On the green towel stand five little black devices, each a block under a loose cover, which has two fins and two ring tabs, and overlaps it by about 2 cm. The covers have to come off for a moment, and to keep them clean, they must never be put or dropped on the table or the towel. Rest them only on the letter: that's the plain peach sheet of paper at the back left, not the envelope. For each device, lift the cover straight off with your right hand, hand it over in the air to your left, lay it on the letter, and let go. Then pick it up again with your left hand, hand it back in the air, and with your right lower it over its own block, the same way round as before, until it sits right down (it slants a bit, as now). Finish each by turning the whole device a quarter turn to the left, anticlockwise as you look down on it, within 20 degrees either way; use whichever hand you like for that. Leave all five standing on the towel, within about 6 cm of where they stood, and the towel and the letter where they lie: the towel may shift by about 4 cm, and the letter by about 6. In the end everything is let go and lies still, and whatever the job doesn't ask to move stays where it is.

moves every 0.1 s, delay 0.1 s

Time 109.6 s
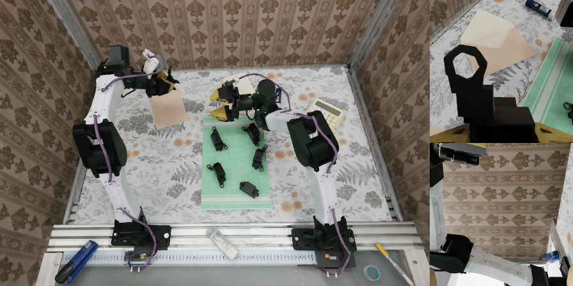C561 R489685386401494486495600496077 L454681411575556535549490413030

L478551495477494525490
L479550498480493524490
L485551497481493524490
L489550498482493524490
L491549498483492524490
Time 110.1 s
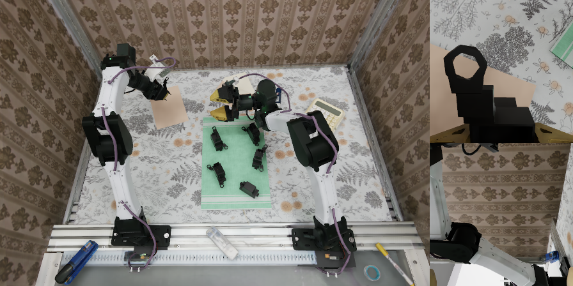C561 R489685386401494486495600496077 L445698413549583526561489422030

L492548496483491524490
L492545494483490524490
L493540493484490523490
L494529492487492517490
L494524490488493514490
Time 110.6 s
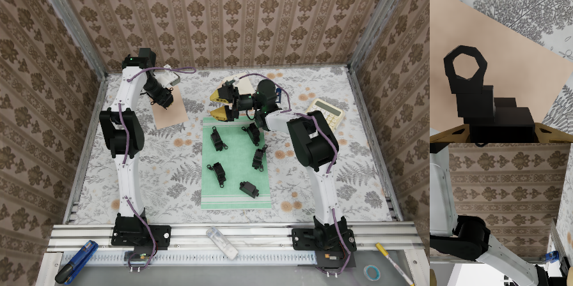C561 R489685386401494486495600496077 L444714415521597516571496429030

L494521490490494511490
L495520491491496510490
L498521490492498507490
L500519491493499504490
L501518492494499502490
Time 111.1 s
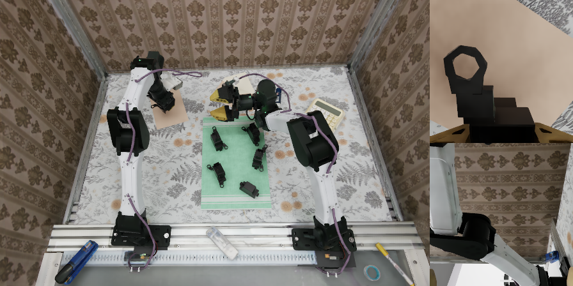C561 R489685386401494486495600496077 L442720414508599511575501434030

L501518492494500501490
L501521492494500501490
L501522492494500501490
L501521493495500501490
L502517494496501501490
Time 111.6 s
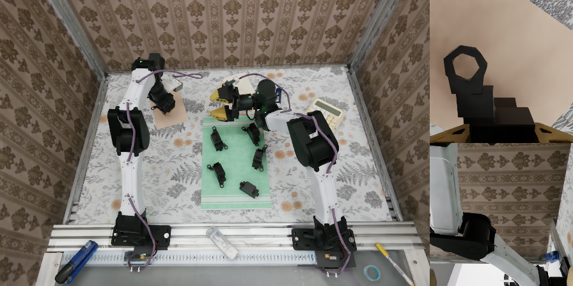C561 R489685386401494486495600496077 L441722413507599509575501434030

L502514495496501501490
L502511495496501501490
L502510495496501500490
L503511495496501500490
L503510496497501500490
L502508497
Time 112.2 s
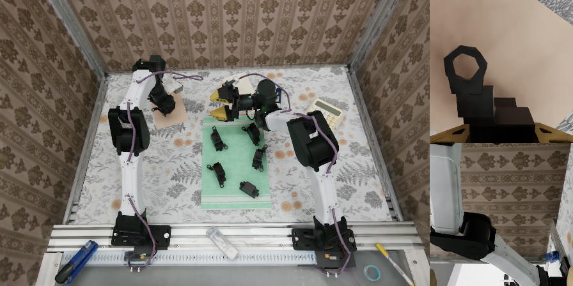C561 R489685386401494486495600496077 L441724413506600508575500434030

L502505497
L500503498
L500503498
L500502498
hold
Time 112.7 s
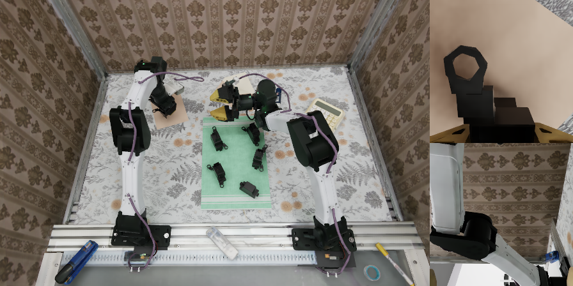C561 R489685386401494486495600496077 L442726412506600506575499434030

hold
L500498501
L500498502
L500498502
L500498501
L500498501
L500498501
L500498501
L500498501
L500498501
L500498501
L500498501
L500498501
L500498501
L500500501
L500501500
L500501500500500500530
L500501500499500500530
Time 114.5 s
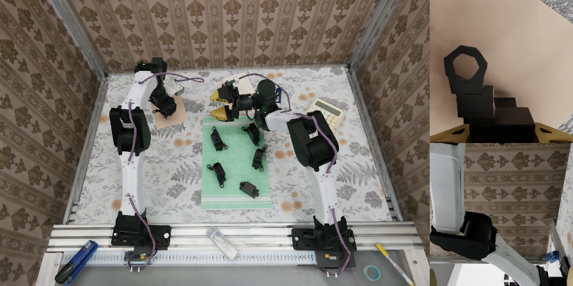C561 R489685387401494486495600496077 L442726412506600506575499434032

L500501500499500500525
hold
L500502498
L500503497
L500502497
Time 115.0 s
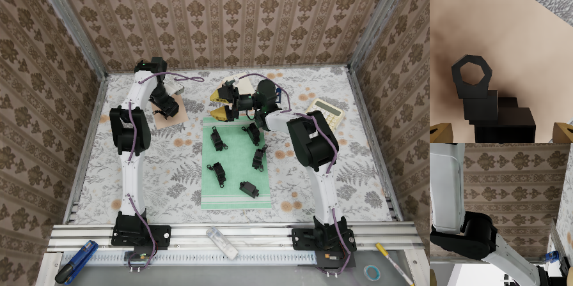C561 R489685387401494486495600496077 L442726413506600506575499434059

L500501497
L500500498
hold
hold
hold
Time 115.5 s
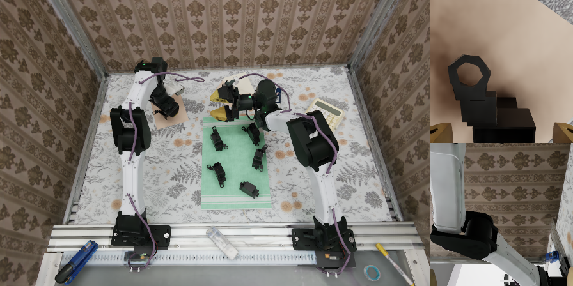C561 R489685387401494486495600496077 L442727412506600505575499434059

hold
hold
hold
L500500500500500500460
L500500500500500500460
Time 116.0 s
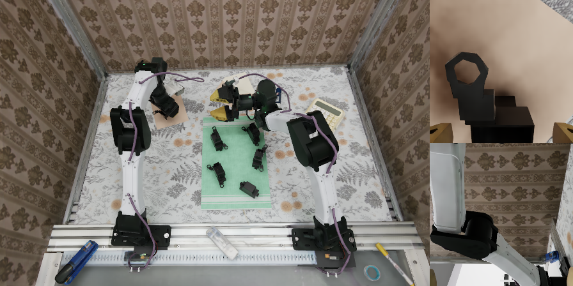C561 R489685387401494486495600496077 L442727412506600505575499434050

L500500500500500500460
L500500500500500500470
L500500500500500500470
L500500500500500500470
L499494500501500499490
L497488500
L498471501505502492490
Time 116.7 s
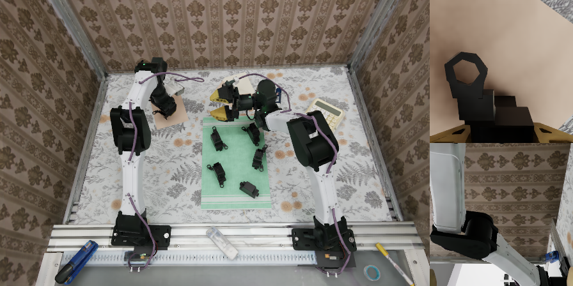C561 R489685387401494486495600496077 L442727412506600505575498434030

L500455501508505486490
L502441500512507481490
L502423500516509478490
L508412497519510476490
L511429495515509481490
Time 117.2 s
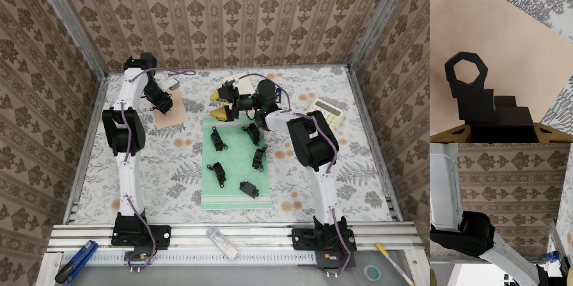C561 R489685387401494486495600496077 L441717412523597510572490431030

L515434493515510481490
L518440490515510479490
L520436487517511476490
L522435482519510475490
L525437483521511474490
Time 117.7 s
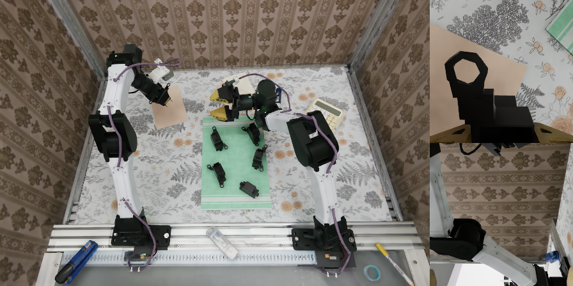C561 R489685387401494486495600496077 L446699409547587517562481424030

L529446484522511474490
L530453487524511473490
L528463487524511473490
L527466488526510473490
L528466488527511472490
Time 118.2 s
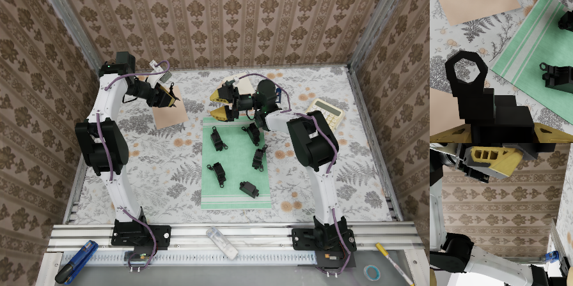C561 R489685387401494486495600496077 L455690400570569521550474417030

L529465487528511472490
L529463487528510472490
L528463486528510472490
L527462485528510472490
L528461483528511472490
